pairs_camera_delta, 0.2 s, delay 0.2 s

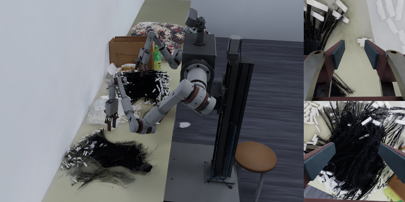R -95 -200 2275, -29 76 57, -50 -63 59, 78. L -253 166 1995, -7 88 46, 52 -36 77, 39. Camera 1288, 0 -83 -56

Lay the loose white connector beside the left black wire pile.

R: position x=+0 y=+0 z=+0 | L: position x=-2 y=+2 z=+1 rotation rx=-0.4 ry=-0.1 rz=+0.7 grip=-1
